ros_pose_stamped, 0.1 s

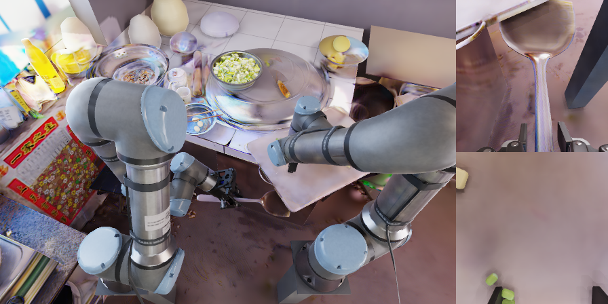R 392 -273 16, -7 1 -100, -97 22 7, 87. L 250 -62 -27, -8 -63 -78, -99 13 0, 34. Camera -193 -28 940, 57 1 -82, 0 -100 -1
right_pose: {position: {x: 0.3918, y: -0.2727, z: 0.0160}, orientation: {x: 0.624, y: -0.781, z: -0.024, w: 0.024}}
right_gripper: {position: 0.0874}
left_pose: {position: {x: 0.2504, y: -0.0616, z: -0.0272}, orientation: {x: 0.623, y: -0.708, z: 0.223, w: 0.249}}
left_gripper: {position: 0.0336}

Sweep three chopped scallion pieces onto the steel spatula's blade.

right_pose: {position: {x: 0.3712, y: -0.2661, z: 0.0163}, orientation: {x: 0.610, y: -0.791, z: -0.028, w: 0.021}}
right_gripper: {position: 0.0876}
left_pose: {position: {x: 0.2504, y: -0.0616, z: -0.0273}, orientation: {x: 0.623, y: -0.708, z: 0.222, w: 0.250}}
left_gripper: {position: 0.0000}
